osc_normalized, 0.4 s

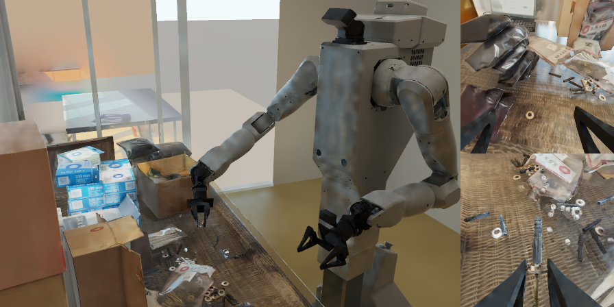R 513 -271 76, 38 72 -58, 89 -46 1, 24. L 444 234 185, 93 -3 -36, -2 -100 3, 89. Base. Head -24 52. Camera 1202 945 867, -53 -78 -34, -83 56 0

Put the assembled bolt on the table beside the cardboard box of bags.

[-0.053, -0.096, 0.027, 0.061, -0.013, -0.361, 0.60, 0.000, 0.000, 0.000, 0.000, 0.000, 0.000, -0.99, 0.000, 0.000, 0.000, 0.000, 0.000]
